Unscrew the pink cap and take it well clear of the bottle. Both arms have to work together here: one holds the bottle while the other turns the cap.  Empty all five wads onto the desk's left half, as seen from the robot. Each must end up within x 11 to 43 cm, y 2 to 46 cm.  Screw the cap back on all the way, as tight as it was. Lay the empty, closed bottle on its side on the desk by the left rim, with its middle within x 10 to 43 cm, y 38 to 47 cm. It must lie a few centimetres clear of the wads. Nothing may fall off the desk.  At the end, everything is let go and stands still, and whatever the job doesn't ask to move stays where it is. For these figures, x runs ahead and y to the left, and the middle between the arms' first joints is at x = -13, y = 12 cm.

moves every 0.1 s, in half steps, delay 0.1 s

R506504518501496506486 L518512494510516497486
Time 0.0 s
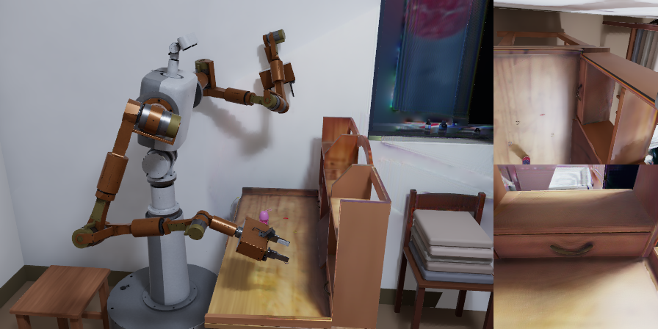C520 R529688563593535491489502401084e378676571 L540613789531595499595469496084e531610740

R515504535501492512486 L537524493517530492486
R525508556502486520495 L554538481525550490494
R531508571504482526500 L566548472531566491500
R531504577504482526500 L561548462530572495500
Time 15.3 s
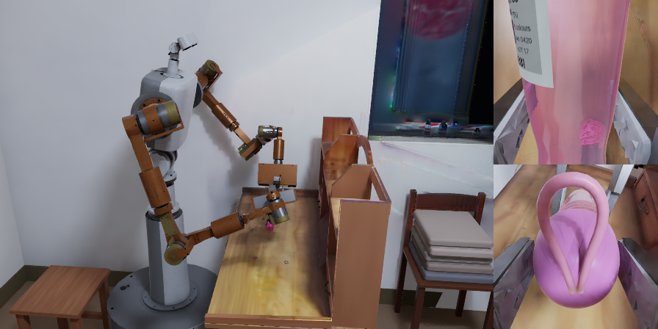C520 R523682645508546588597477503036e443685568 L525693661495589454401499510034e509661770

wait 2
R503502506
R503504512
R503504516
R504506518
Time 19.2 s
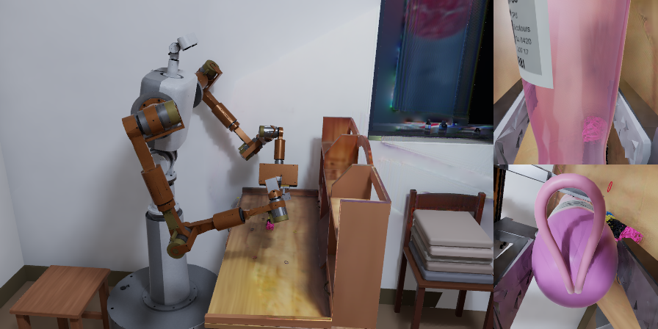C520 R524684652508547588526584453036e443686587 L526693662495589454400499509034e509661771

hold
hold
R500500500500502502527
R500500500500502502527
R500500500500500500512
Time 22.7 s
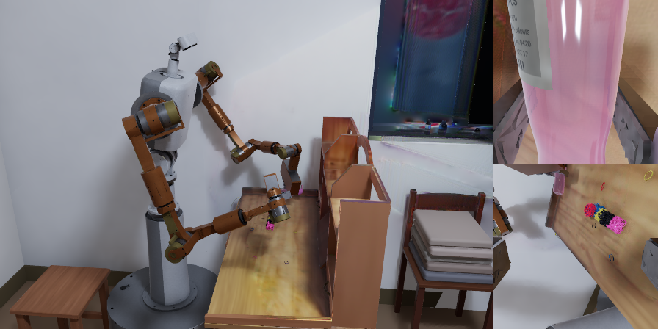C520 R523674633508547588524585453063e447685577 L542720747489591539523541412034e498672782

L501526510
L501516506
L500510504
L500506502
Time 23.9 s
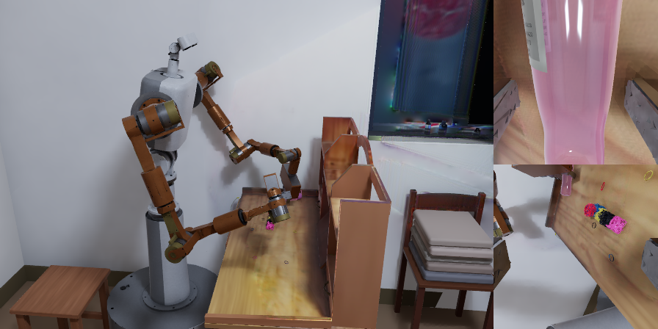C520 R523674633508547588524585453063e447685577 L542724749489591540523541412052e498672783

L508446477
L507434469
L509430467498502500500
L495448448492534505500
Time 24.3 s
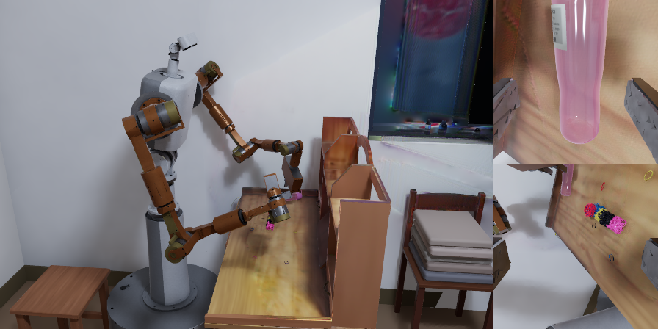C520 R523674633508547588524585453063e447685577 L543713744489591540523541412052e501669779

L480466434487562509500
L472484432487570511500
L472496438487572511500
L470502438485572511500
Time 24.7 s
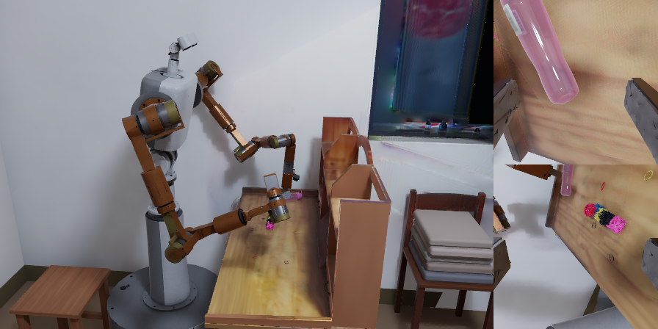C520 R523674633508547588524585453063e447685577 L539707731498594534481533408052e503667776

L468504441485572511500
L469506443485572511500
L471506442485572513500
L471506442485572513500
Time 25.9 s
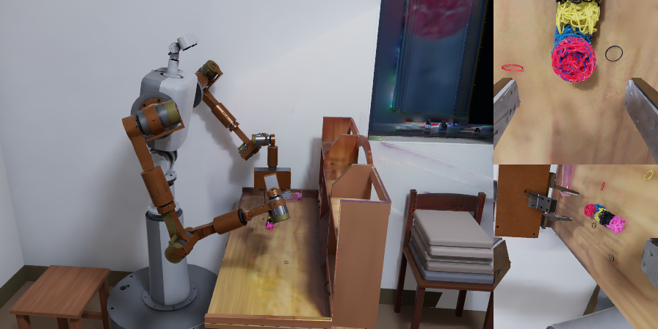C520 R523674633508547588524585453063e447685577 L523710698500600501400500506052e508663776

hold
hold
hold
L500514500500500500494
L502528500500500500494
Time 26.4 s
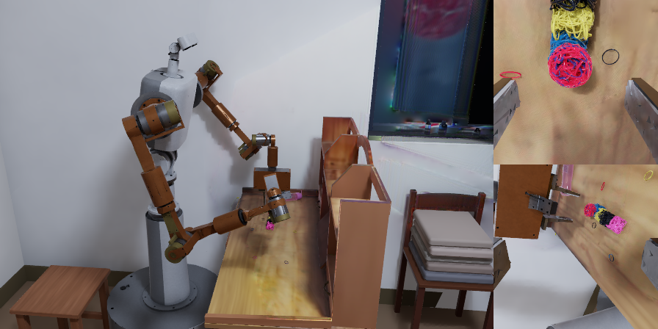C520 R523674633508547588524585453063e447685577 L522710697500600500400500508050e508663776

L502538500
L502546500
L500538500
L500528500
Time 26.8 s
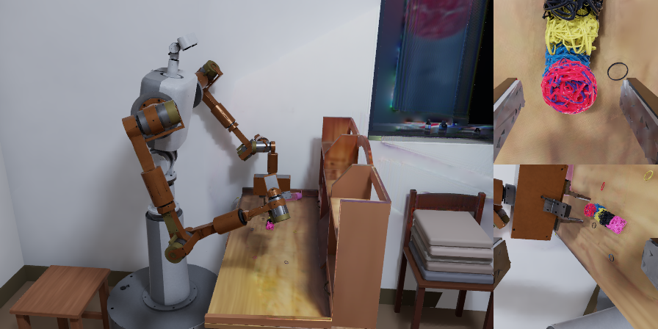C520 R523674633508547588524585453063e447685577 L522718697499600500400499509047e507664777

L500518500
L500510502
L500504500
hold
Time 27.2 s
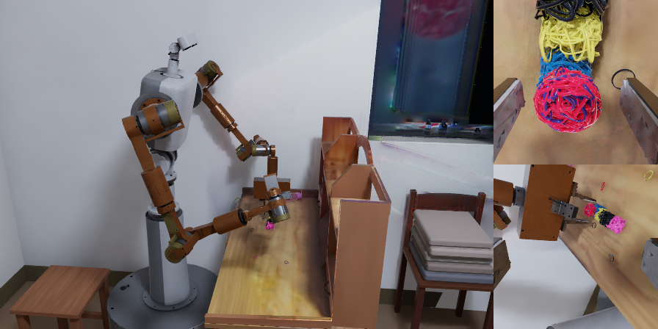C520 R523674633508547588524585453063e447685577 L522721697499600500400499509047e506665777

hold
hold
L502502504500500500475
L503504506500500500475
L502502504500500500491
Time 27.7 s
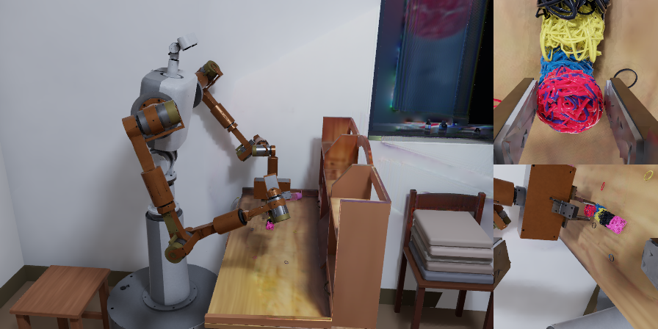C520 R523674633508547588524585453063e447685577 L522721697499600500400499509028e506665778

hold
hold
hold
L501492506
L501482514
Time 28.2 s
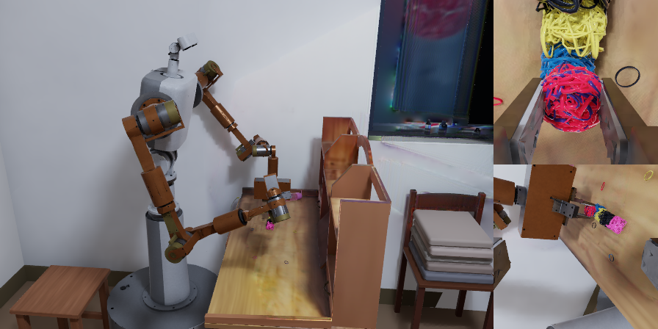C520 R523674633508547588524585453063e447685577 L523721698500600500400500509023e506666779

L503488536
L505496556
L505518554
L504534544
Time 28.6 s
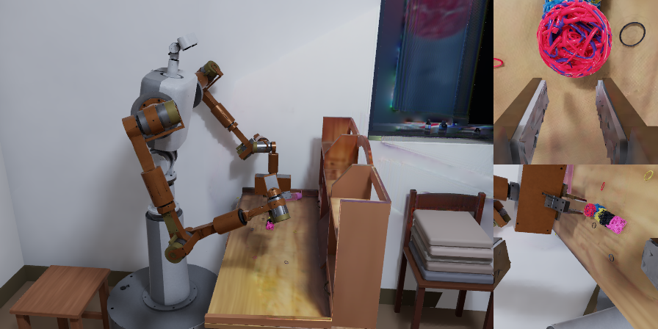C520 R523674633508547588524585453063e447685577 L524720705500600500400500509023e506666785

L502534524
L501528510
L500520502
L500514502
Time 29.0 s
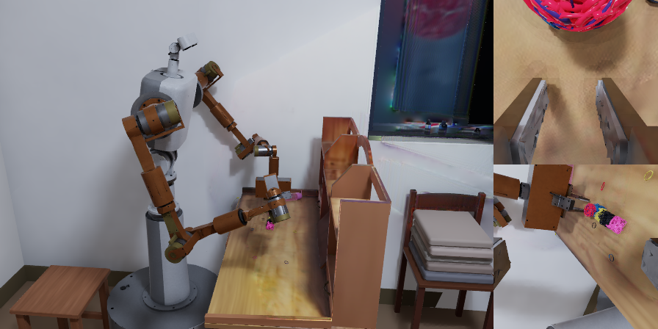C520 R523674633508547588524585453063e447685577 L524726710500600500400500508023e504668791

L500506500
hold
hold
hold
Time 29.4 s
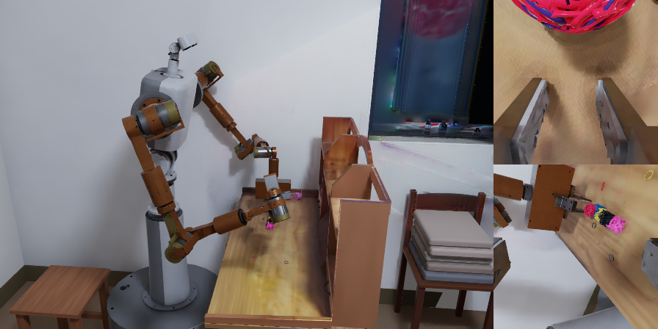C520 R523674633508547588524585453063e447685577 L524727710499600500400499508023e504668791

L498494496500500500521
L499486490500500500521
L498482478500500500506
L497478466
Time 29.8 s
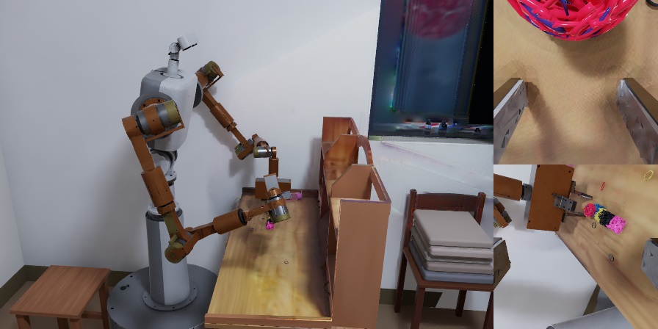C520 R523674633508547588524585453063e447685577 L524726709500600500400500509044e504668789

L496484458
L496494456
L497498464
L497498472
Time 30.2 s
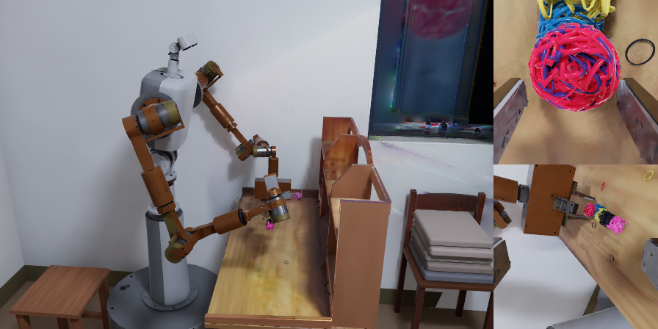C520 R523674633508547588524585453063e447685577 L523724701500600500400500509044e505666782

L499498484
L499498490
L500500496
hold
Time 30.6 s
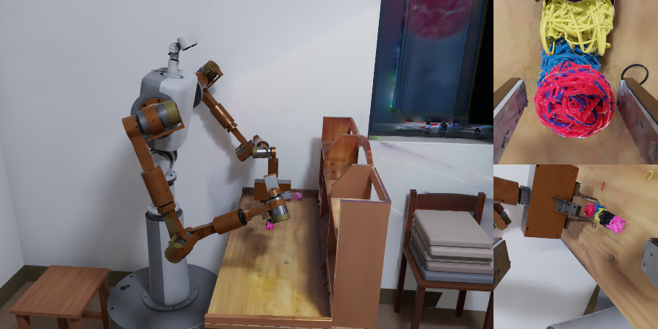C520 R523674633508547588524585453063e447685577 L523723698500600500400500509044e505666779

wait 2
L500500498500500500495
L500500500500500500495
L500500500500500500494
L500500500500500500494
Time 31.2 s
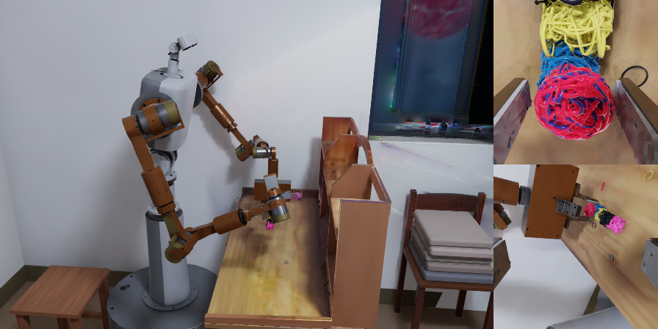C520 R523674633508547588524585453063e447685577 L523723698500600500400500509039e505666779

L500500500500500500494
L500500500500500500494
L500500500500500500494
L500500500500500500494
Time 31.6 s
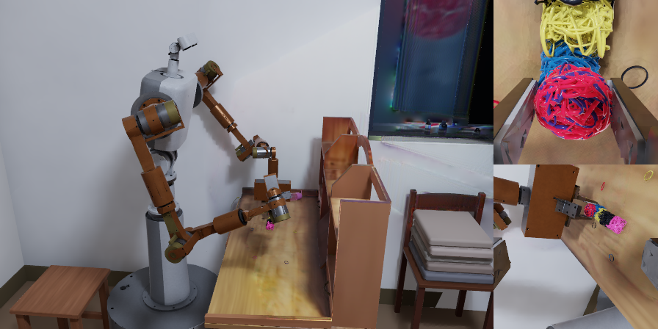C520 R523674633508547588524585453063e447685577 L523723698500600500400500509031e505666779

L500500500500500500494
L500500500500500500494
L500500500500500500494
L500500500500500500494
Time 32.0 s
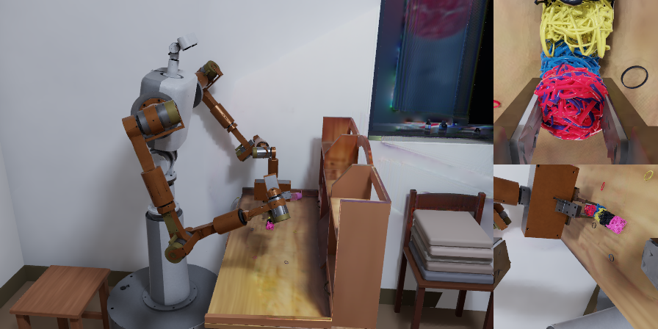C520 R523674633508547588524585453063e447685577 L523723698500600500400500509022e505666779

L500500500500500500494
L500500500500500500494
L500500500500500500495
L500500500500500500495
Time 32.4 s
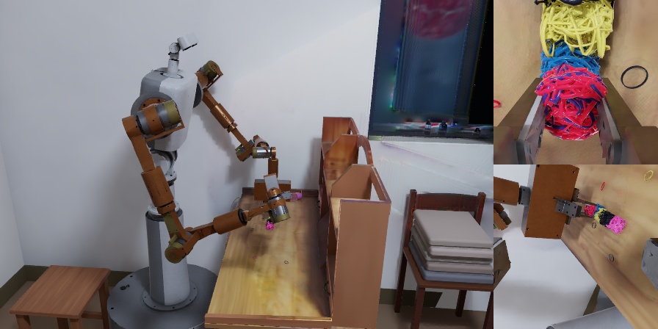C520 R523674633508547588524585453063e447685577 L523723698500600500400500509020e505666779

L500500500500500500507
hold
hold
hold
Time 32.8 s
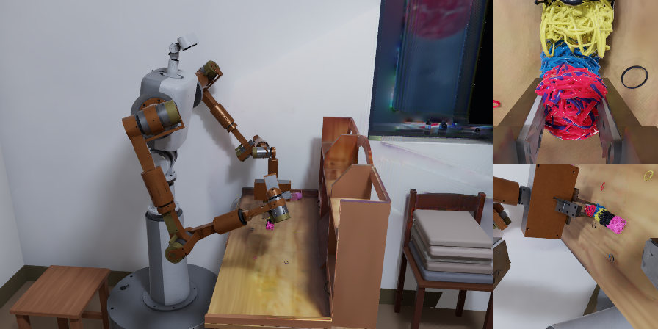C520 R523674633508547588524585453063e447685577 L523723698500600500400500509020e505666779

L501490506
L501480512
L503486532
L507496550
L505514552
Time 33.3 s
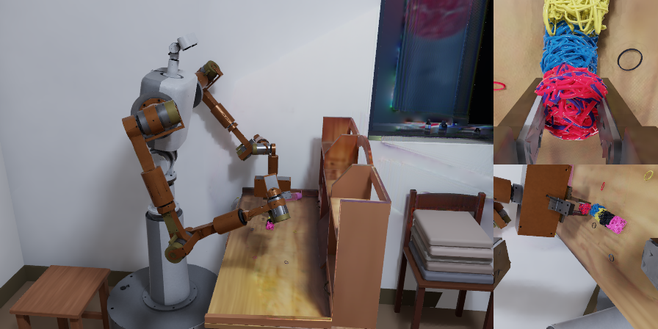C520 R523674633508547588524585453063e447685577 L523720702500600500400500509020e506666782

L504528544
L502530526
L501528510
L500520502
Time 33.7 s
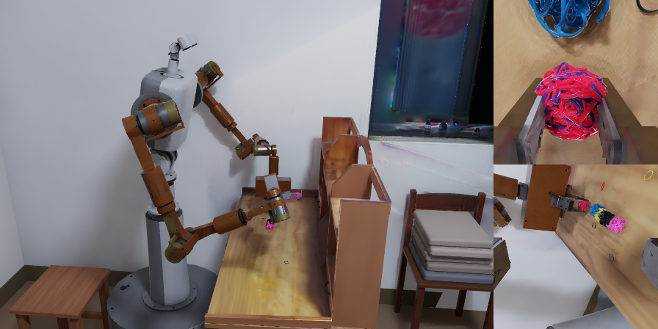C520 R523674633508547588524585453063e447685577 L524725709500600500400500508020e504667789

L500512500
L500506500e490506497
Le492506497
hold
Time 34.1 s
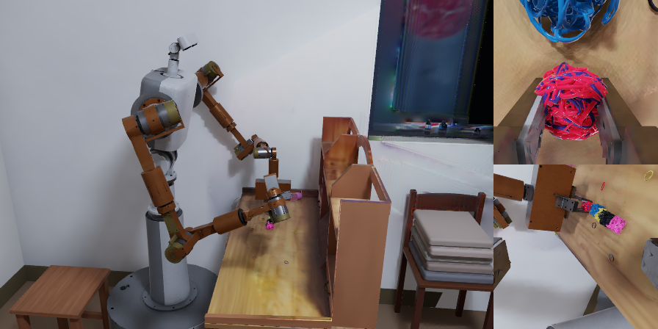C520 R523674633508547588524585453063e447685577 L524728709500600500400500509020e503668790

hold
hold
L500498500500500500530
L500498500500500500530
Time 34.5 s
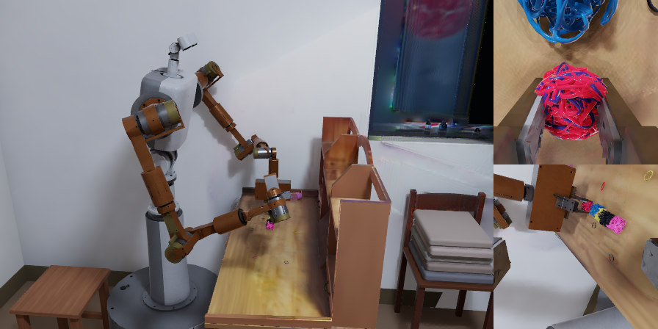C520 R523674633508547588524585453063e447685577 L524728709500600500400500509028e503669790

L500492500500500500513
L500486500
L502460500
L504436500
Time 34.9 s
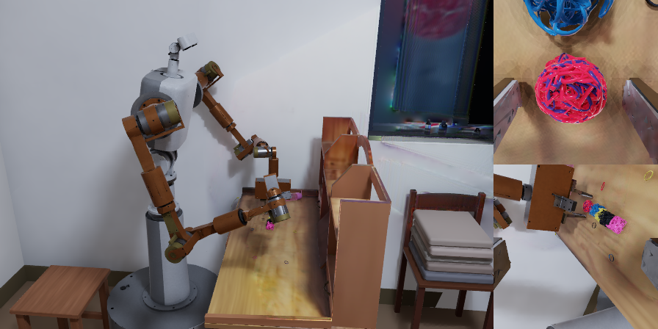C520 R523674633508547588524585453063e447685577 L524725710500600501400500509050e504668789

L516420499
L526412498
L528428495e520482476
L522448496e512488479
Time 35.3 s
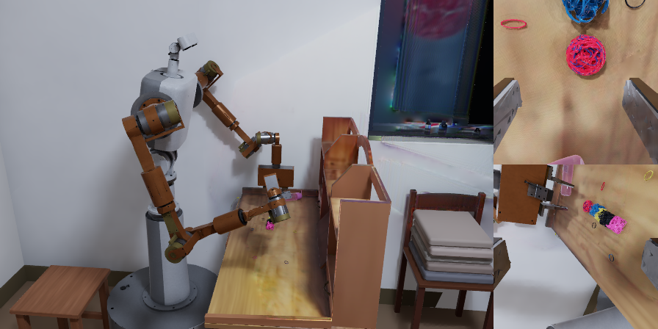C520 R523674633508547588524585453063e447685577 L528709709500600500400500509050e509664787

L510474497
L502492498
hold
hold
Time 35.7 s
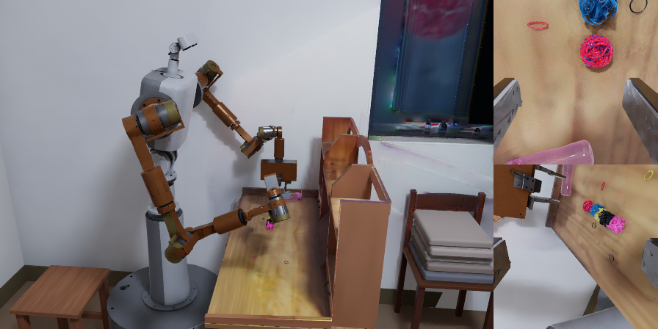C520 R523674633508547588524585453063e447685577 L530704709500600500400500508050e510663784

hold
hold
hold
hold
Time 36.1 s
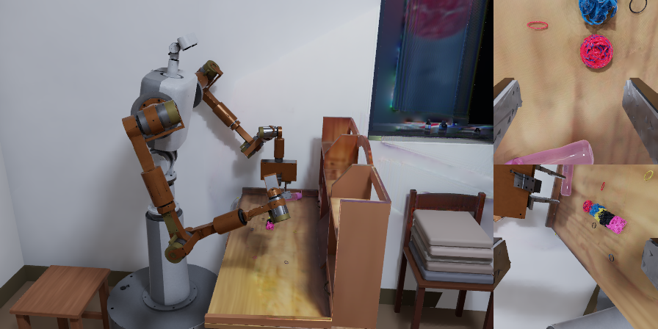C520 R523674633508547588524585453063e447685577 L530704709500600500400500508050e510663784

hold
hold
hold
hold
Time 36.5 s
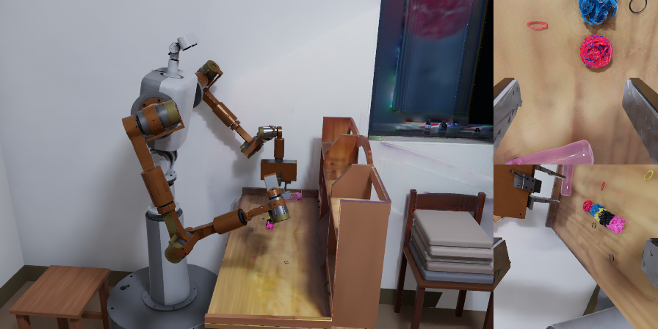C520 R523674633508547588524585453063e447685577 L530704709500600500400500508050e510663784

hold
hold
hold
hold
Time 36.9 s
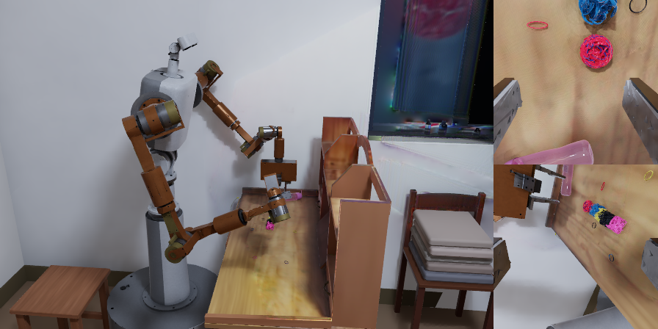C520 R523674633508547588524585453063e447685577 L530704709500600500400500508050e510663784

done
